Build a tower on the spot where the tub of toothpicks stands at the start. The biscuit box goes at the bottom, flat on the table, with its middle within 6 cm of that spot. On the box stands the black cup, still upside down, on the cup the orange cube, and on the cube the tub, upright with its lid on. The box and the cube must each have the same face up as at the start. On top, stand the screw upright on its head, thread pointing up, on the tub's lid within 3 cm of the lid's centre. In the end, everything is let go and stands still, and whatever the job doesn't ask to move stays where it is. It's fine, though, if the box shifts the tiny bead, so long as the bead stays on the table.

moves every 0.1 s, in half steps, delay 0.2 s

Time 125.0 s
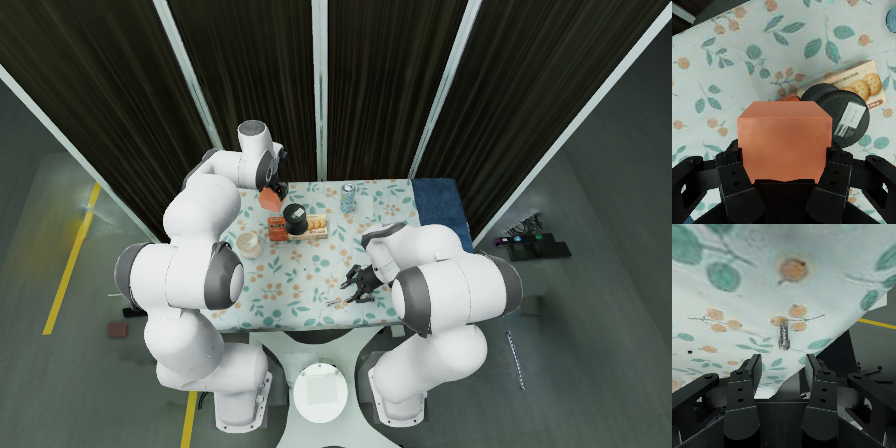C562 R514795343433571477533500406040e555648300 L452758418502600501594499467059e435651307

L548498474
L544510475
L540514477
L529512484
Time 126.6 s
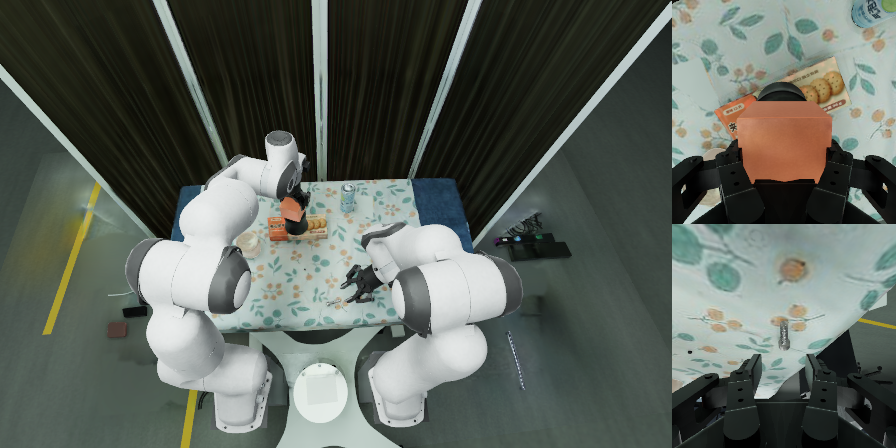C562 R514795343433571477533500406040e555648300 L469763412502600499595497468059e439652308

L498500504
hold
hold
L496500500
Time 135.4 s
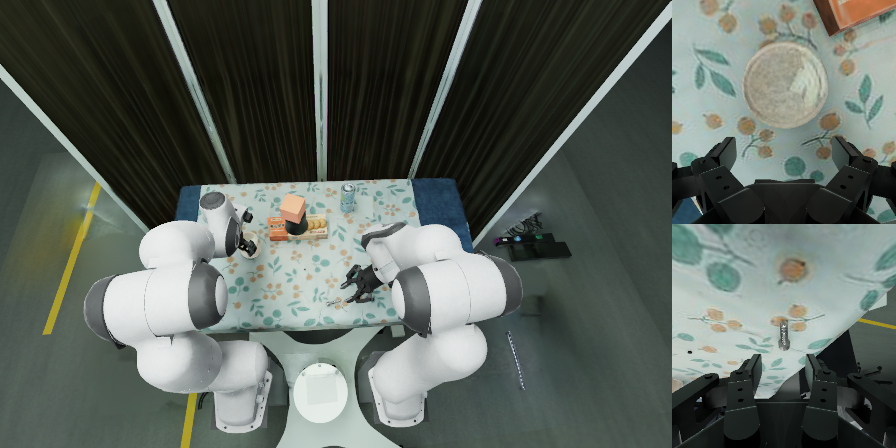C562 R514795343433571477533500406040e555648300 L421788380500600500595500468085e430647295

L502496500
hold
hold
hold
hold
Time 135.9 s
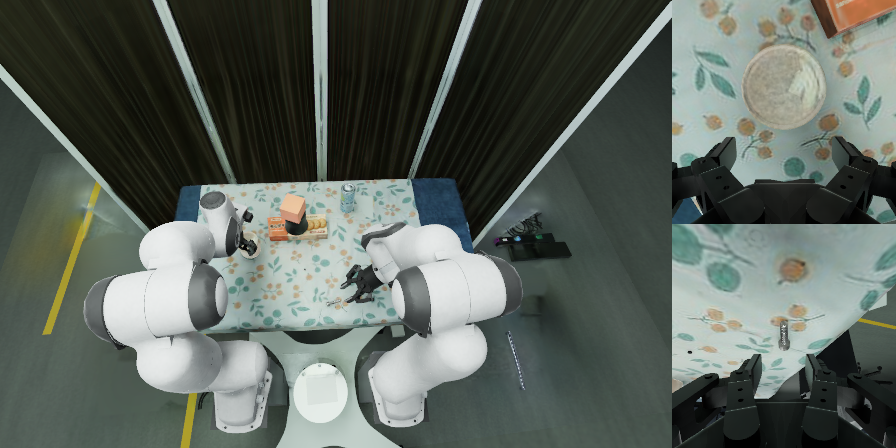C562 R514795343433571477533500406040e555648300 L421788380500600500595500467085e430647295

hold
L500518500
L502534502
L502552506
L503568512
L504570520
L508566529
L509548539
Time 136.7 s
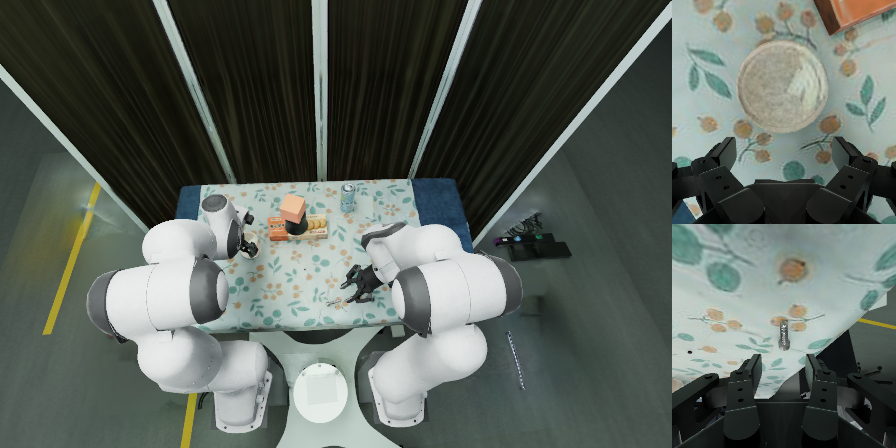C562 R514795343433571477533500406040e555648300 L422792380500600500595500467085e430648298

L510532551
L512522555
L512516553
L512516545
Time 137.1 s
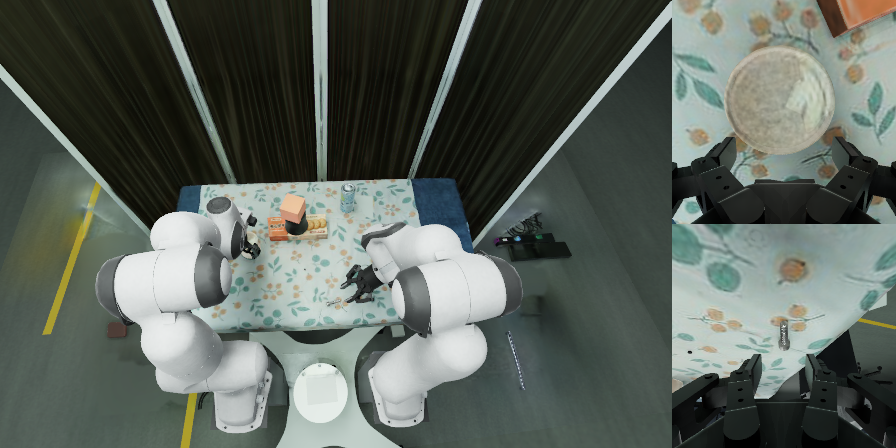C562 R514795343433571477533500406040e555648300 L423798382500600500594500467085e430650305

L509516533
L510516529
L510514527
L512514529
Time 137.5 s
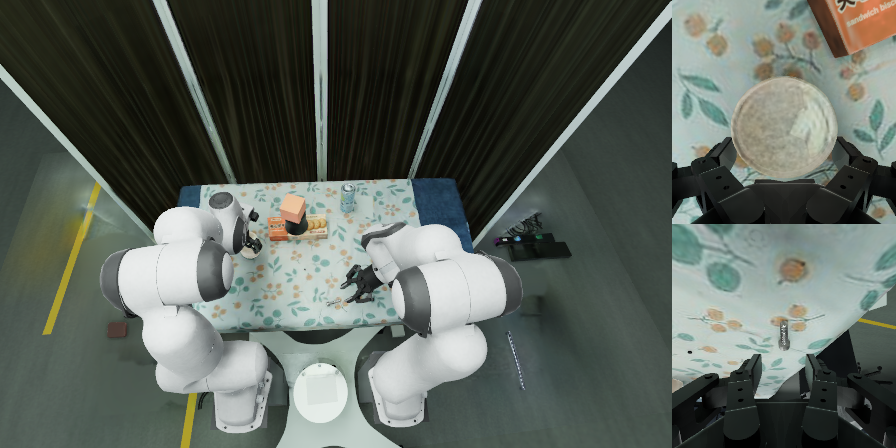C562 R514795343433571477533500406040e555648300 L423798387500600501594500466085e430652308

L514512531
L512514525
L509514519
L507514515496496500500
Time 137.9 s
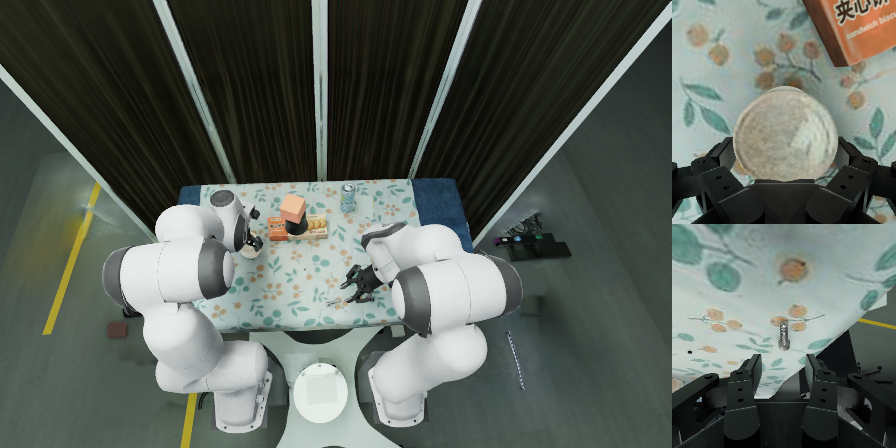C562 R514795343433571477533500406040e555648300 L424798389500600501594500466085e430652309

L505514510496496500500
L505512510
L505512510
L505510508
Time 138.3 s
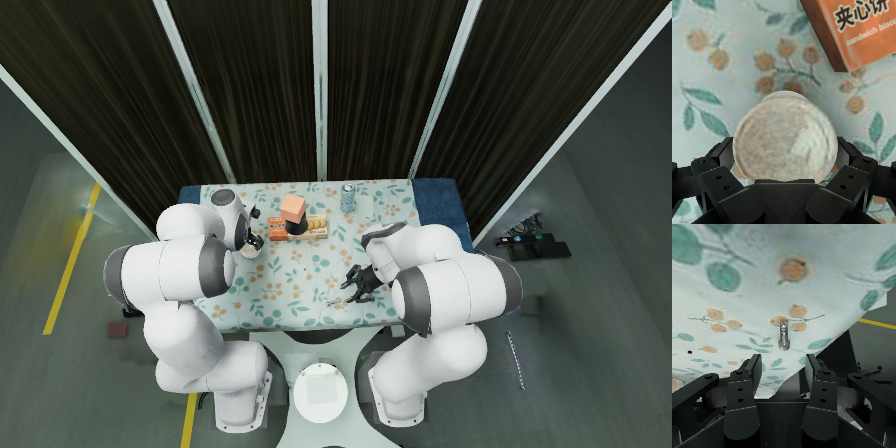C562 R514795343433571477533500406040e555648300 L425798390500600501594500466085e430653310

L504508506
L502506504
hold
hold
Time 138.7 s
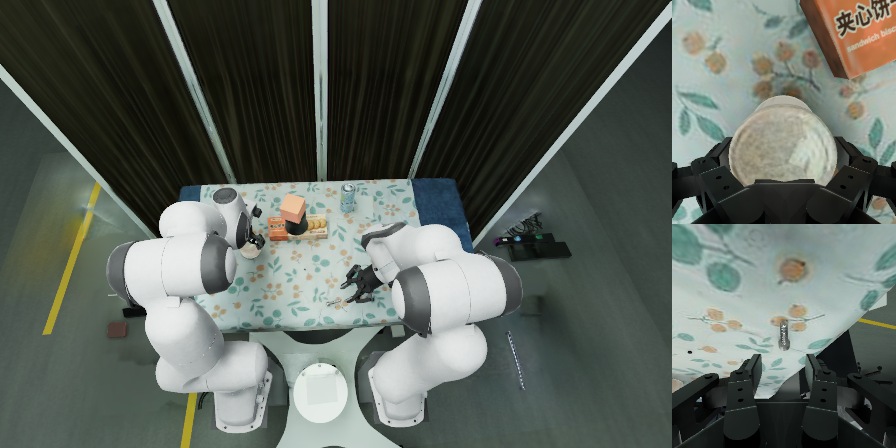C562 R514795343433571477533500406040e555648300 L425800392500600500594500467085e430653312

L496496498
L496496498
L496496498
L498496498
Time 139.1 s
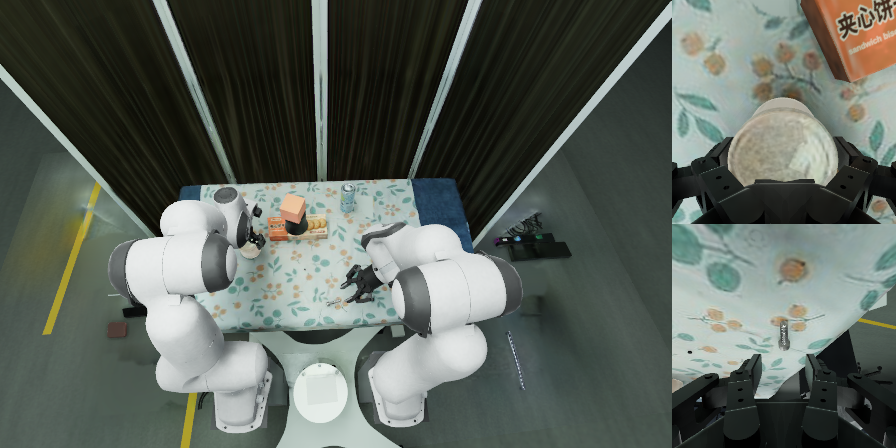C562 R514795343433571477533500406040e555648300 L425800392500600500595499467085e430654313

L500496498
L500496498
L500496498
L500496498
L500496498
L500496498
L498496496
L498498496
L498500496
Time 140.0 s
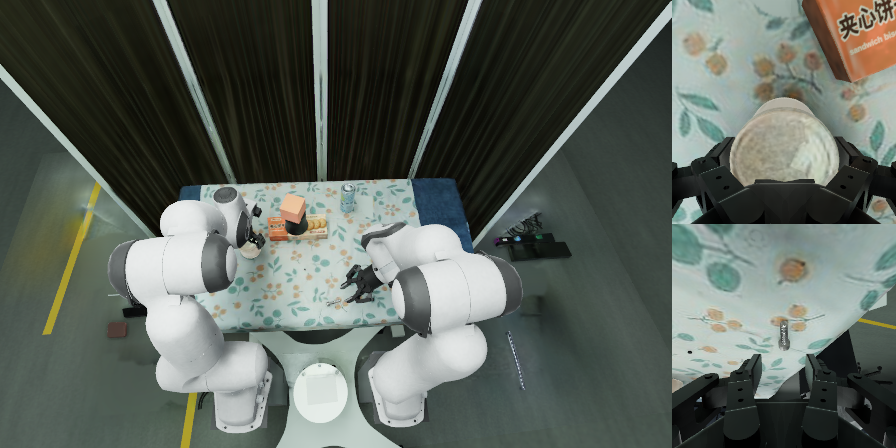C562 R514795343433571477533500406040e555648300 L425800392500600500595500467085e430654313

L500500496
L500502496
hold
hold
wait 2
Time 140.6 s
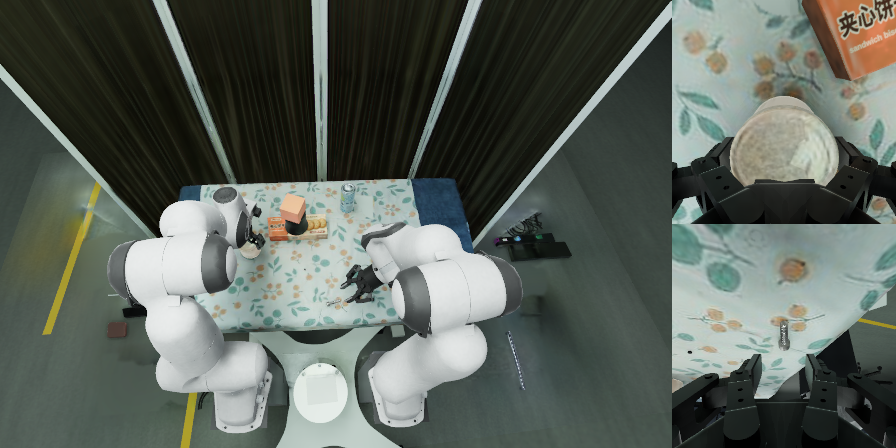C562 R514795343433571477533500406040e555648300 L425800392500600500595500468085e430654313

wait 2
L500500502500500500460
L500500500500500500460
L500500500500500500460
L500500500500500500460
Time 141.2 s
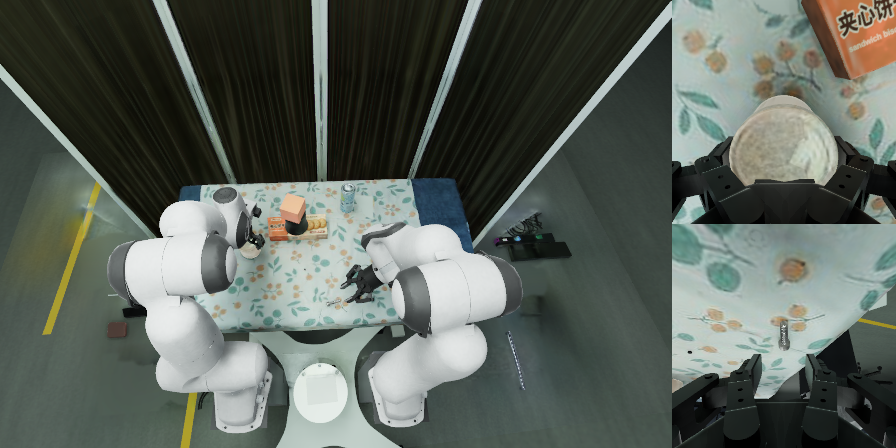C562 R514795343433571477533500406040e555648300 L425800391500600500595500468080e430653312

L500500500500500500460
L500500500500500500460
hold
hold
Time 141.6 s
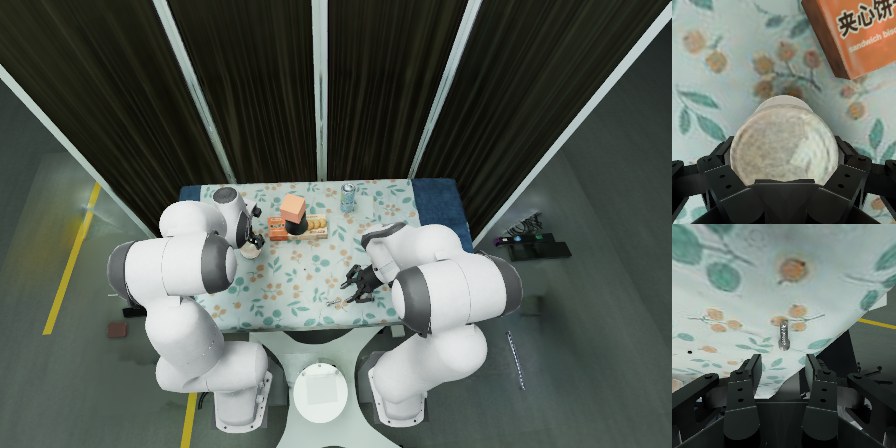C562 R514795343433571477533500406040e555648300 L425800391500600500595500468078e430653312

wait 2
L500488500
L500474500
L502446502
L506420502
L517384509
L529358516
L536340521
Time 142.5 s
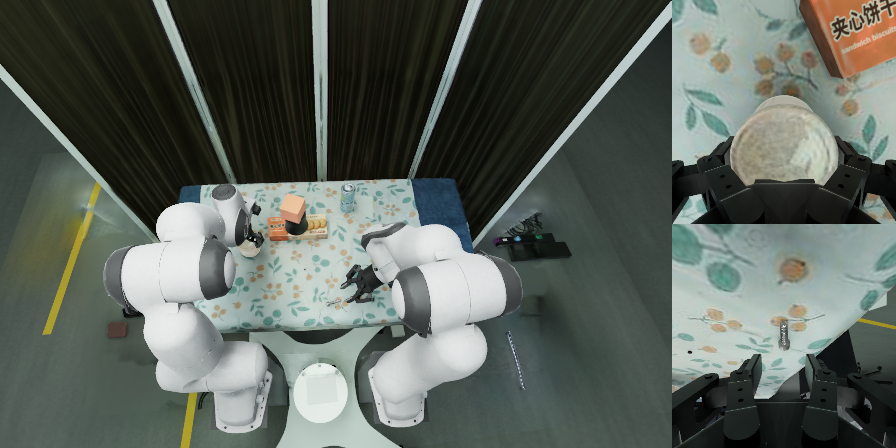C562 R514795343433571477533500406040e555648300 L426794391500600499595499467078e430652308

L542332523
L544334524
L546338524
L552346526
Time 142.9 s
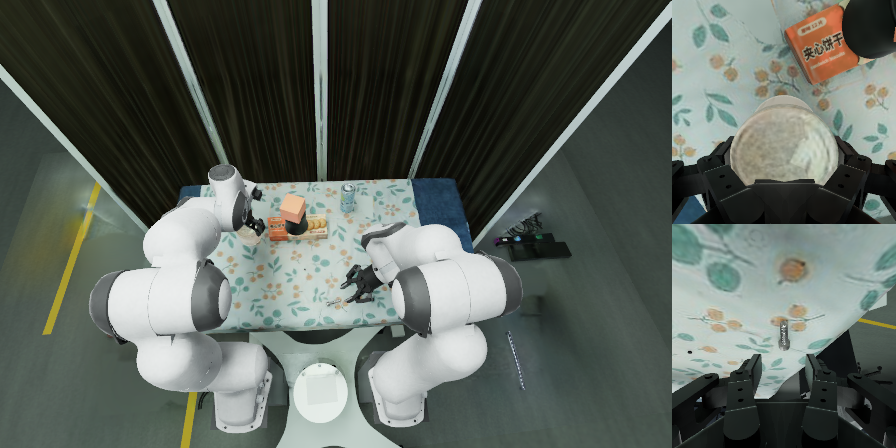C562 R514795343433571477533500406040e555648300 L430772394501600500594499466078e432647294

L560352531
L577366542
L592378551
L598414556
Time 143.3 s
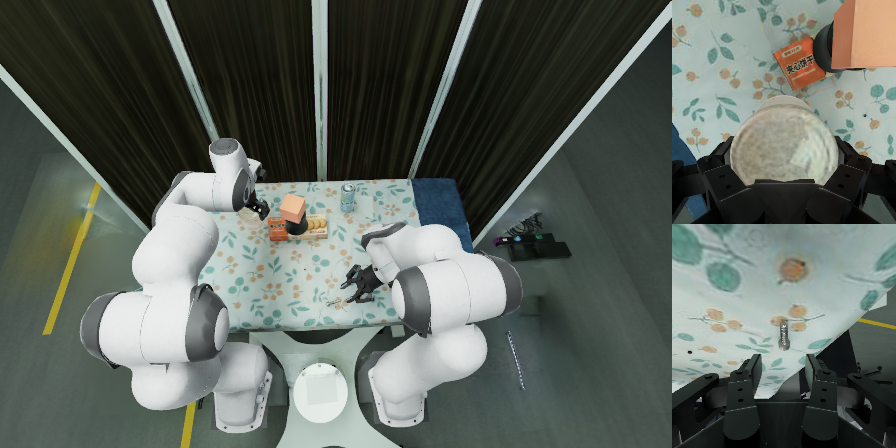C562 R514795343433571477533500406040e555648300 L438749397500600500594500466078e433646284

L598444556
L596470560496496498490
L570490550494496498490
L566512549494494498490
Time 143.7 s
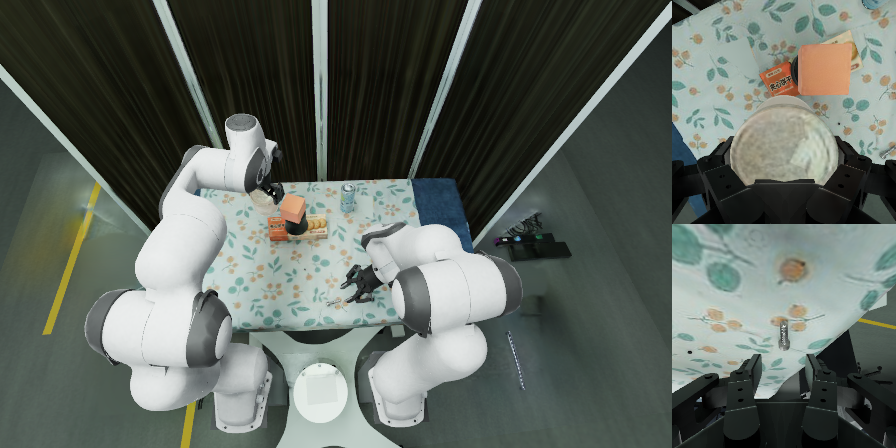C562 R514795343433571477533500406040e555648300 L451734402499600502594501466078e434646284

L560526547494494498490
L559530545496494500490
L557528545
L547522542
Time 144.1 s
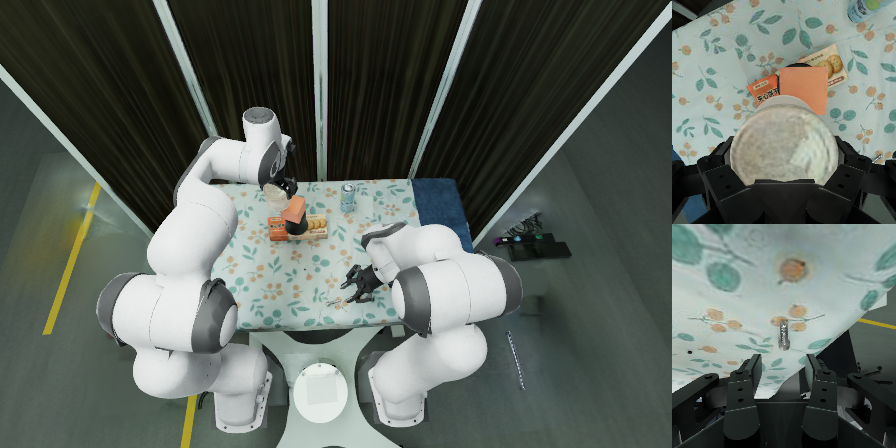C562 R514795343433571477533500406040e555648300 L460735406500600501594500466078e436647291

L535522539
L523522536
L515522533
L512522531
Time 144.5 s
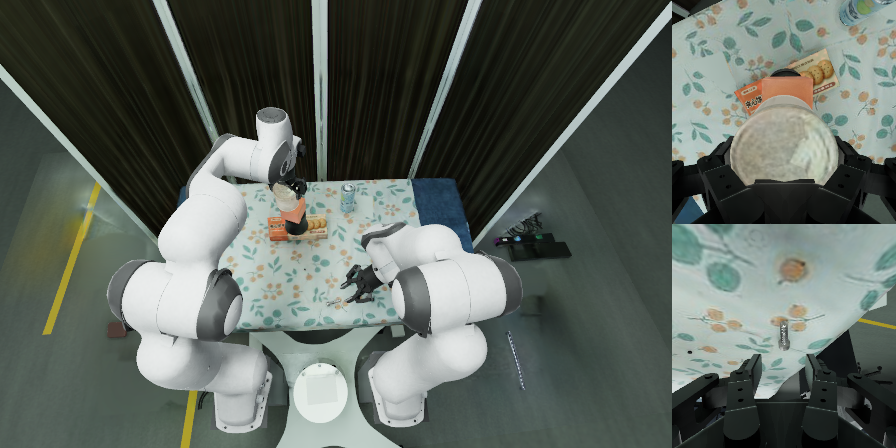C562 R514795343433571477533500406040e555648300 L466739408500600498594499467078e437648296

L512520529
L514520529
L514520527
L514516525
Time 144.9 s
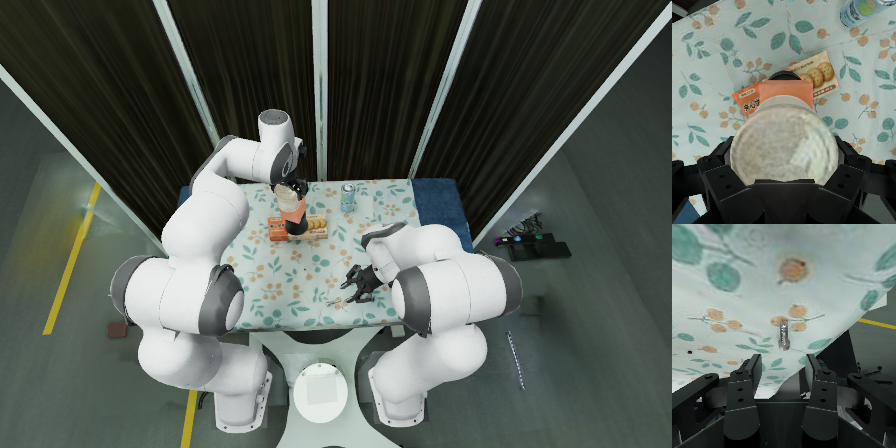C562 R514795343433571477533500406040e555648300 L467742409500600498594499467078e437648298

L512512523
L510508523
L508506523
L506504523
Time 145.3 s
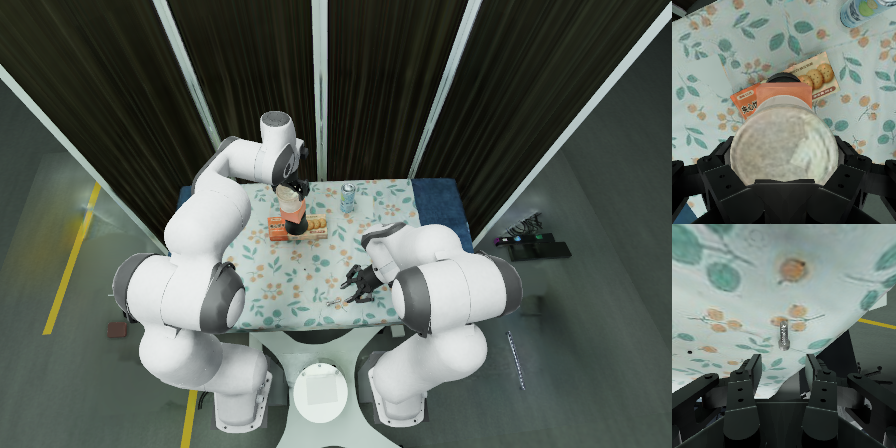C562 R514795343433571477533500406040e555648300 L468744410500600498594499467078e437649299

L506504523
L507504519
L505502514
L503502510
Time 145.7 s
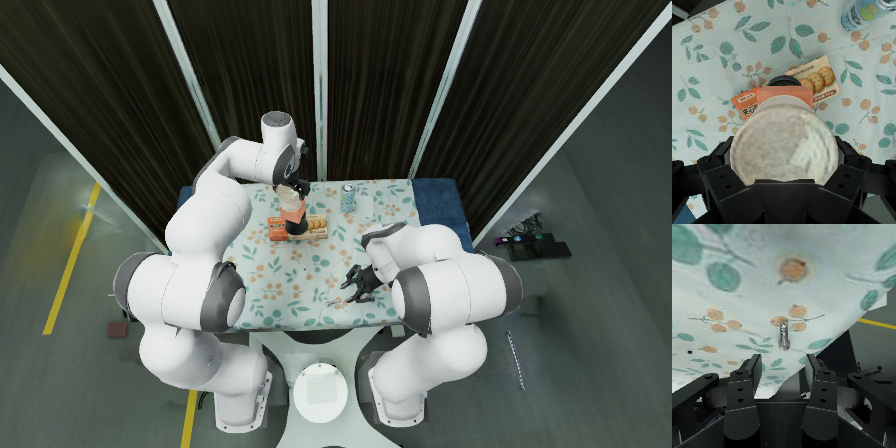C562 R514795343433571477533500406040e555648300 L468744411500600499595500467078e438649300

L500500506
hold
hold
L496498498
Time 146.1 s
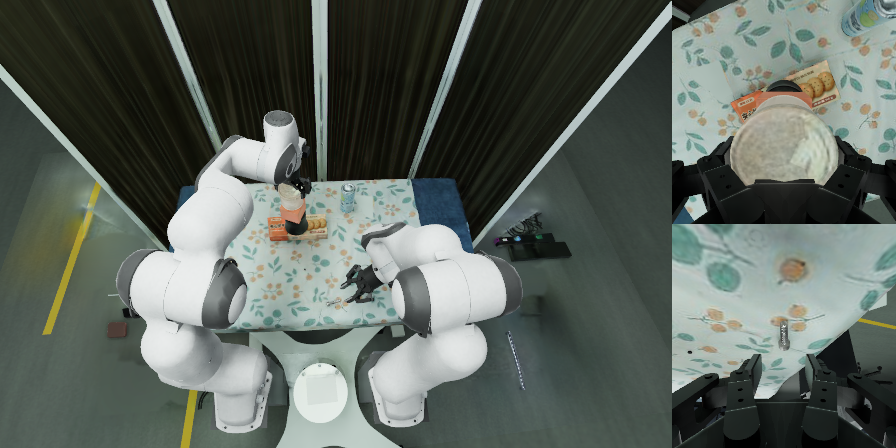C562 R514795343433571477533500406040e555648300 L469745413500600500595500468078e438649301

L496498498
L498498498
hold
hold
hold
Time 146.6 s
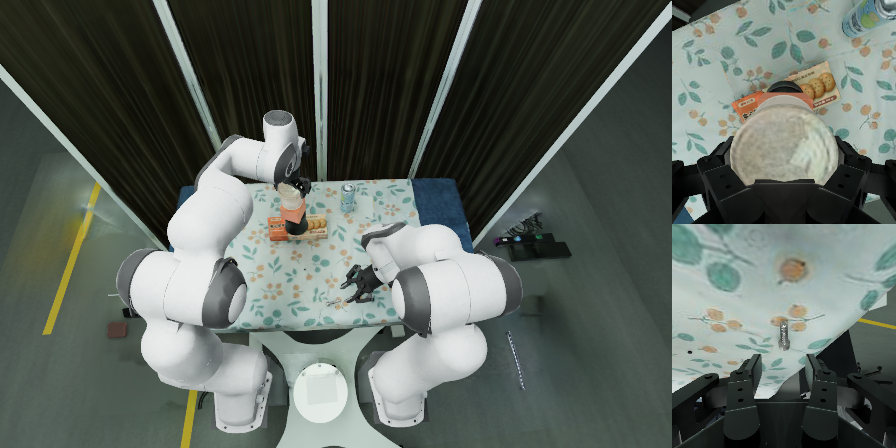C562 R514795343433571477533500406040e555648300 L469745413500600500595500468078e438649301

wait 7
R490512495 L498504498
R481526492 L498512498
R473538490 L498516498
R469546487 L498520496
R477540492 L498520498
R480538494502496496500 L500520498
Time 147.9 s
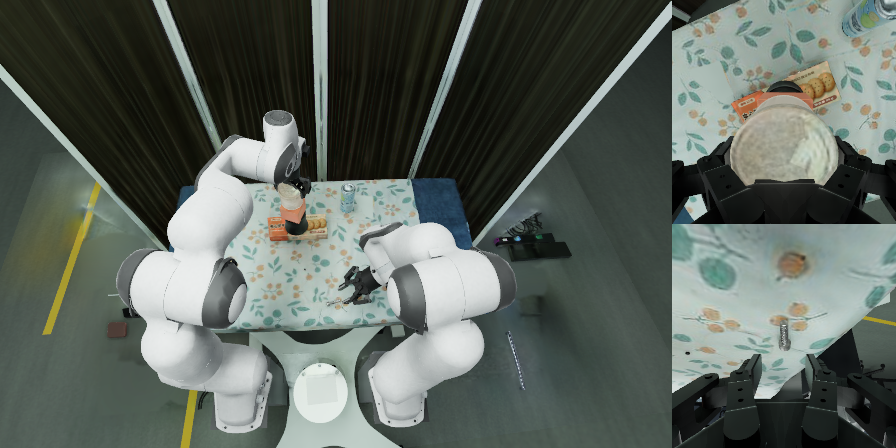C562 R512798342432570477531500405040e553648302 L469745413500600500595500468078e438649301

R484534499 L500520500
R488526501 L500518502
R490524501 L502518502
R490522501 L502516504
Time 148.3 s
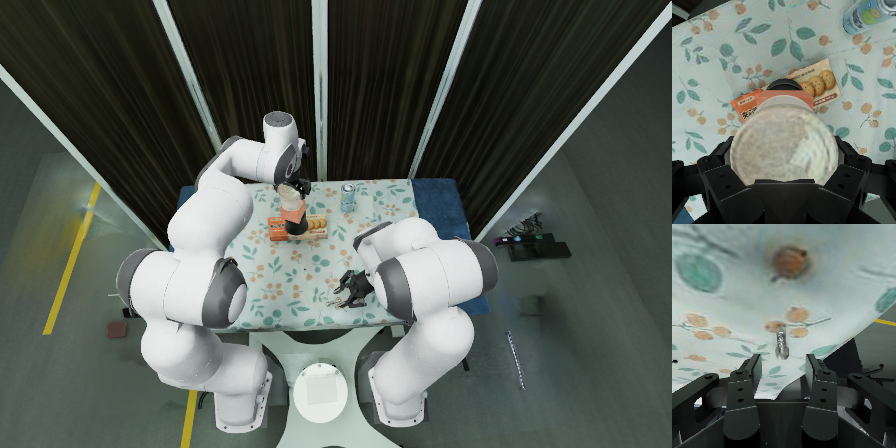C562 R508802341432570476532499405040e548650308 L468746412500600499595500468078e438649301

R490522499 L502516504
R490520499 L502516504
R492518499 L502516504
R492518499 L500514504
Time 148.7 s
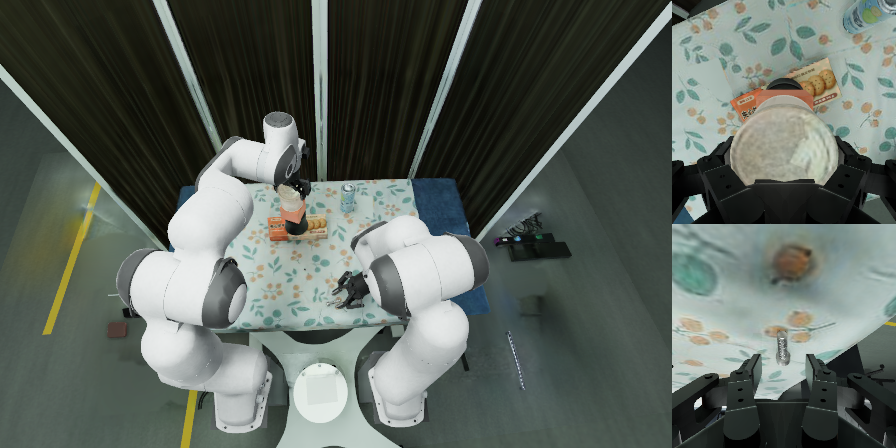C562 R507804340432570476532499405040e545652310 L468746412500600499595500468078e438649301

R494516500 L500510502500502498514
R494516500 L500504502500502498507
R496512502 L500500500500502500507
R498510502
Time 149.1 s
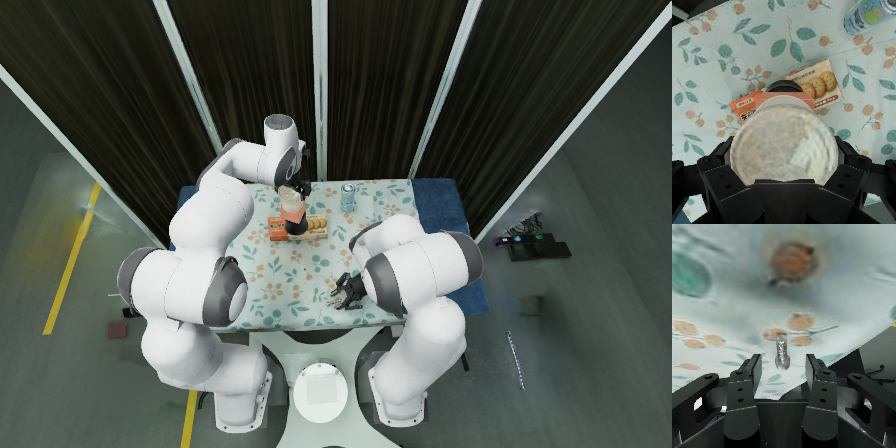C562 R506806340433570476532499405040e543653312 L469748412500600500595500468081e438650302

R498508502
R500506502
R500506502
R500504502
